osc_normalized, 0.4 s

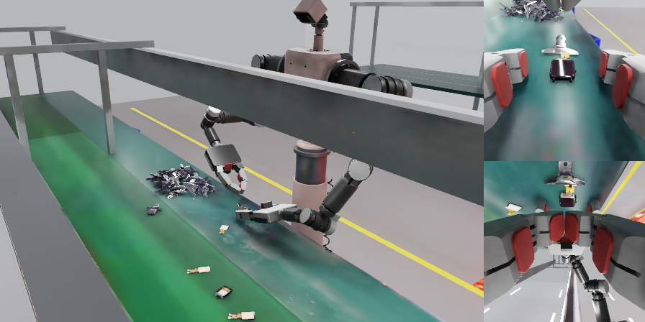R 317 -73 83, -2 85 -53, -100 -2 2, 10. L 307 2 21, 3 -93 -37, -100 -2 -2, 106. Base. Camera 1095 1451 855, -43 -84 -34, -89 46 0

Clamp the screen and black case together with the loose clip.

[0.000, 0.000, 0.000, 0.000, 0.000, 0.000, 0.82, -0.003, 0.002, -0.002, 0.000, 0.000, 0.000, -0.21, 0.000, 0.000, 0.000]
